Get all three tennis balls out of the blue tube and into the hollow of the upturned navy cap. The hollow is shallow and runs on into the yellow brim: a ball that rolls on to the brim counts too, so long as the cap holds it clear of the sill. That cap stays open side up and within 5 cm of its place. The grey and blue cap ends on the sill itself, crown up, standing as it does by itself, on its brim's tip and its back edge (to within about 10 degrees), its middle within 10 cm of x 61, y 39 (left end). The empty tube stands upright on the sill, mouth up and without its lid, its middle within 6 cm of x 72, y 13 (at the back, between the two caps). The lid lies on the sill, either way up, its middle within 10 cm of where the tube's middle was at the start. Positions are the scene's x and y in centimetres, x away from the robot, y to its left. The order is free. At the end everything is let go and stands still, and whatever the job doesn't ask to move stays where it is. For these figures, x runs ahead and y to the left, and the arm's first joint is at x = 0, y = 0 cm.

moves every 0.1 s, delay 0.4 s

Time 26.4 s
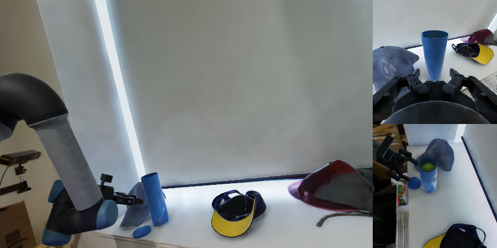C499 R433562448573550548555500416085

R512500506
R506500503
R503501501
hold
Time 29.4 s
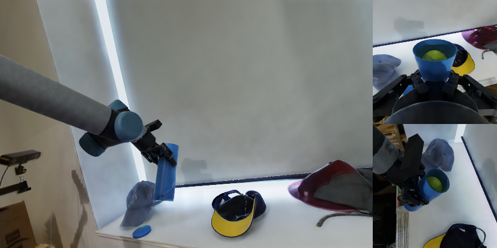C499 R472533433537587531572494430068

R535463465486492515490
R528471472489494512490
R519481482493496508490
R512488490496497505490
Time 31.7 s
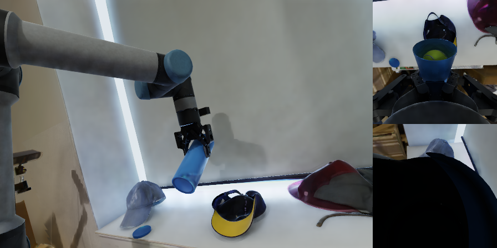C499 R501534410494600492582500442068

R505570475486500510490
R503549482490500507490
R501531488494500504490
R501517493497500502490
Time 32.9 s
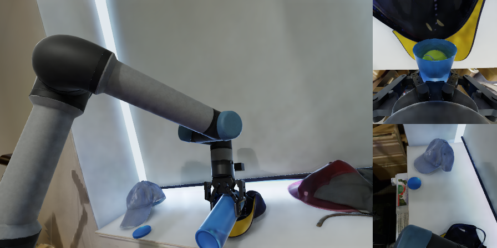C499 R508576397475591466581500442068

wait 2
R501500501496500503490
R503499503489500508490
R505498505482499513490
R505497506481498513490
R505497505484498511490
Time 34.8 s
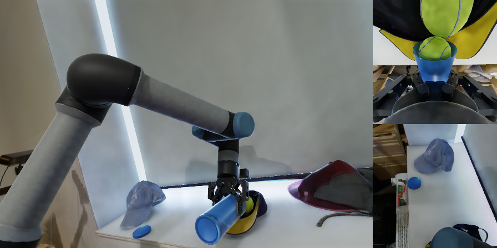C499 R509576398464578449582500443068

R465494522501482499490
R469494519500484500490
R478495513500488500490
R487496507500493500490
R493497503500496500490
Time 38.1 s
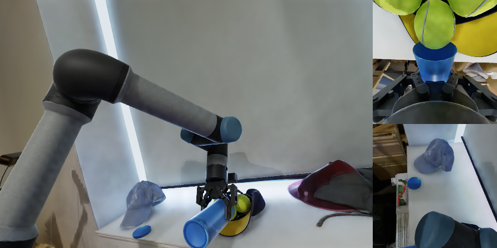C499 R499576396467576445586500449068

R488481485
R486469483504500497490
R485460484507500495490
R487456495513500492490
R489456507518500489490
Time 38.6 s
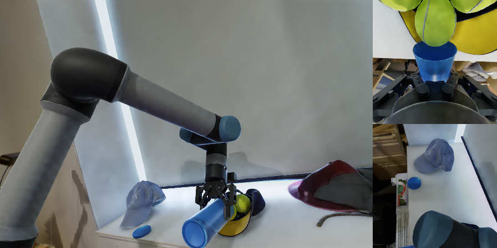C499 R498574395467577445586500449068

R491460520523499487490
R493465531526499486490
R495468538527499485490
R496471542528499484490
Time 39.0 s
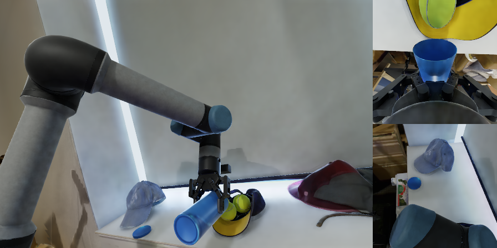C499 R495566392470581449586500448068

R496471544529498484490
R496472545529498484490
R496472546529498484490
R496471546529498484490
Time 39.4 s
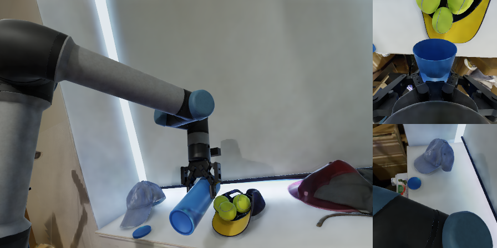C499 R493556399481593470586501449068

R496471546529498484490
R495471546529498484490
R495471546529499484490
R495471546529499484490
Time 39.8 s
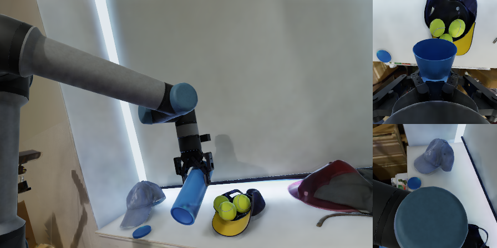C499 R492549410494600493586502450068

R495470546529499484490
R495470546529499483490
R495470546529498483490
R495470545529498483490
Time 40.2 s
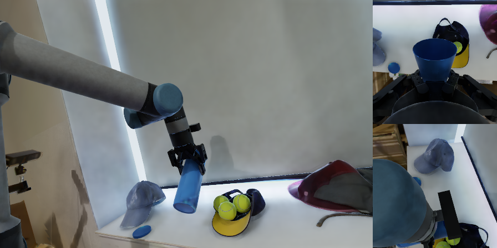C499 R492542421507598518587502451068

R494470544528498484490
R494471542527499485490
R495476535522499488490
R495481528518499490490
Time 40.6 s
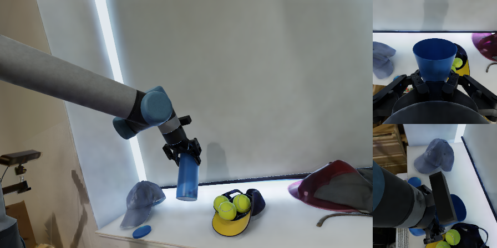C499 R491535432520589541588502452068

R497489519512499494490
R497495512507499496490
R498499507504500498490
R499501504
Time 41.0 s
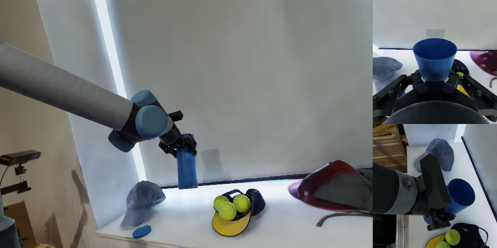C499 R490528442530575559588501453068

R499502502
R499503501
R499503501
R500503500
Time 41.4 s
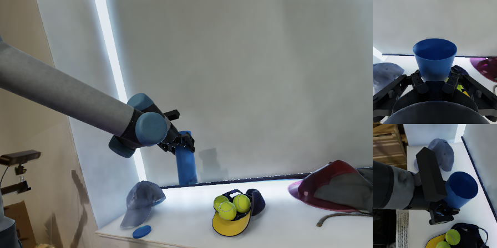C499 R489526444532571563589501454068

R500502500
hold
hold
hold
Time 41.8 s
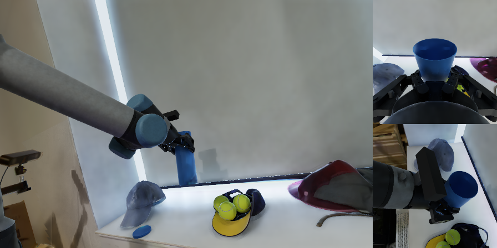C499 R489527445532570564589501454068

hold
R501501503
R504507512501500499490
R508515526503499497490
R510526541506499495490
R511537555508499494490
R507548566511500493490
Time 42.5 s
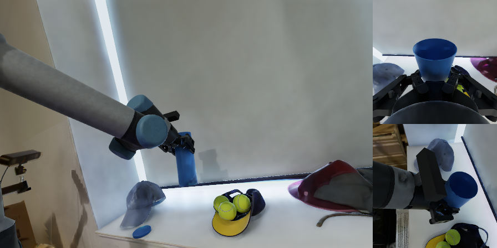C499 R489528445532570563589501454068

R501557571512500492490
R494564571513500492490
R487566567514499493490
R481564558513499494490
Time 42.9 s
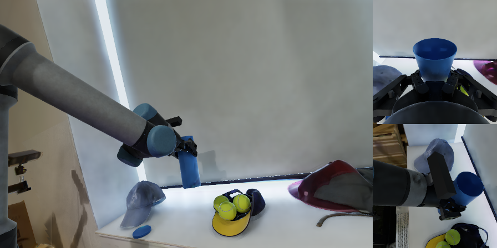C499 R491535455534566567589500454068

R479557547512499495490
R482544534509499496490
R487529522506499498490
R492516513504500499490
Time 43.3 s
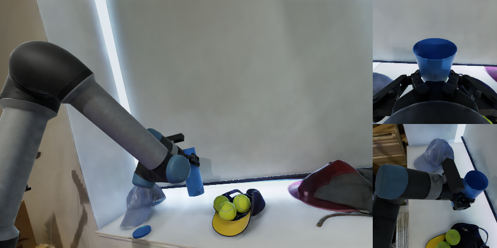C499 R490548470537558573589500454068

R496507507
R499502504
R500500502
R501499502
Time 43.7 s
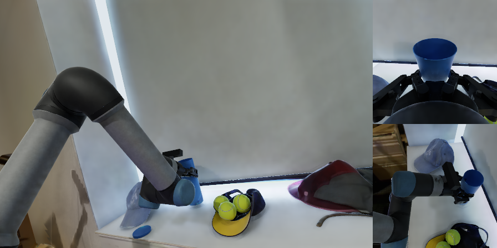C499 R485561479538550577589501455068

hold
R501499501500500500517
R500499500500500500517
R500499500500500500517
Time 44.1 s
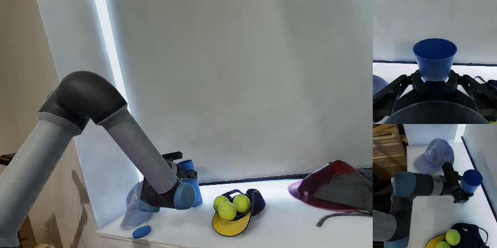C499 R485562480539550578589501455068

R500500499500500500517
R498497496500500500517
R496493492
R492485483
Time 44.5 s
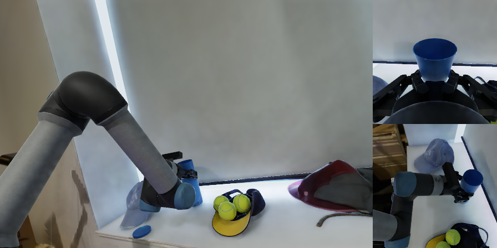C499 R485561480539549578589501455068

R488478475
R483468464
R478461456
R477459454
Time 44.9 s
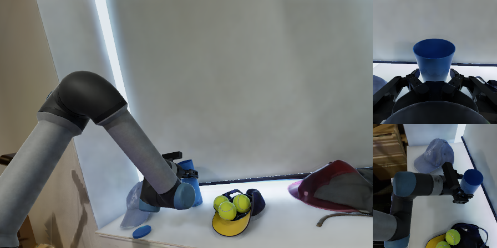C499 R484561479539549578589501455085

R477460455
R481467463
R485474470
R490483479
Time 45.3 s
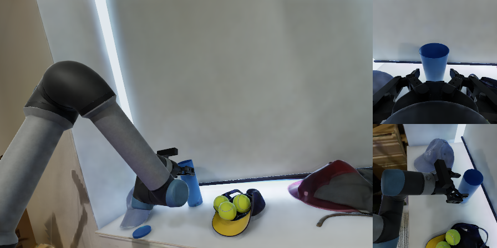C499 R481554472539549578589501455085

R494490487
R497494492
R498497495
R499498497
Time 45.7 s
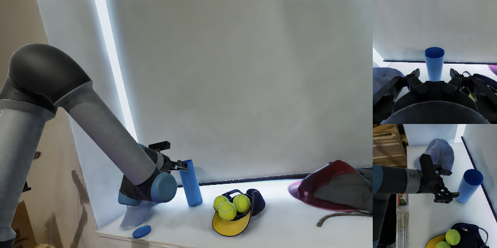C499 R476546463539549578589501455085

R499499498
hold
hold
hold
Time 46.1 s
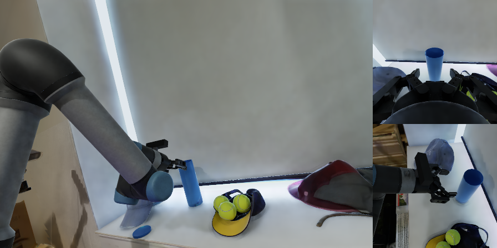C499 R475544461539549578589501455085

hold
hold
hold
hold
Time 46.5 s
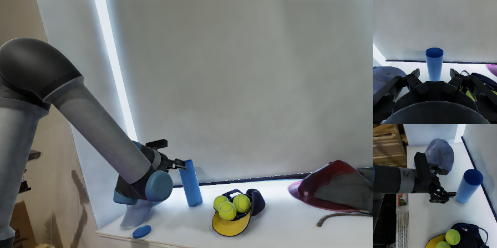C499 R475544460539549578589501455085

hold
hold
hold
hold
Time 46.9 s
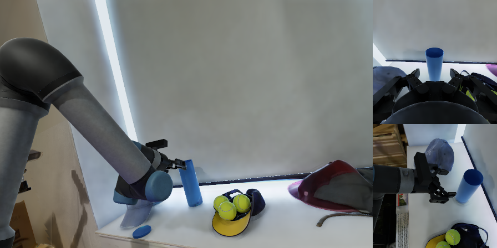C499 R475544460539549578589501455085

hold
hold
hold
hold
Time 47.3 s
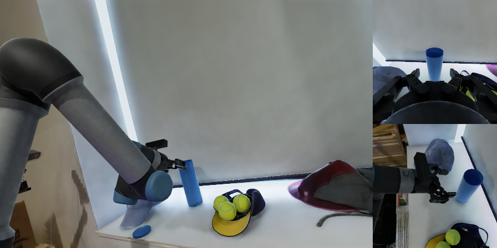C499 R475544460539549578589501455085

hold
hold
hold
hold
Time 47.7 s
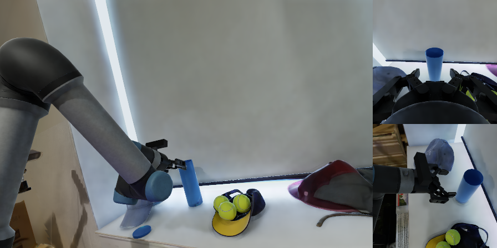C499 R475544460539549578589501455085

done
